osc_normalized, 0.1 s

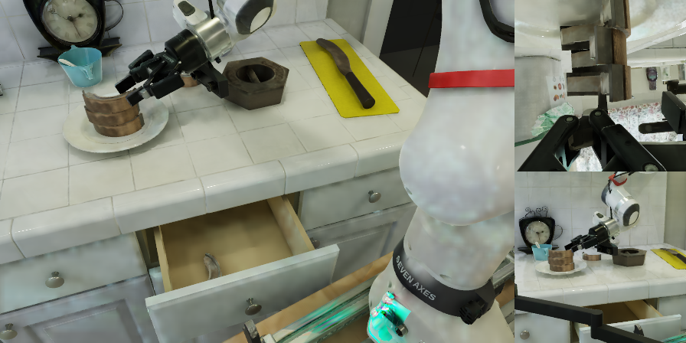R 543 256 312, -9 94 -32, -100 -7 6, 55. Camera -130 374 714, 62 -38 -69, -51 -86 1

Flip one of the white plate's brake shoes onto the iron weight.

[0.002, 0.006, -0.008, -0.007, 0.001, 0.005, -0.25]
